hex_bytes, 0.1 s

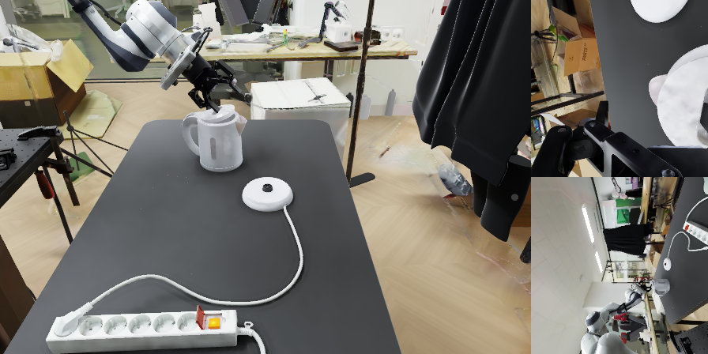R -101 425 1029, 71 69 -17, -67 73 16, 88. Camera 624, 0 55 84, 100 0 0

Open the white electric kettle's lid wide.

8047F87DE85C805803013
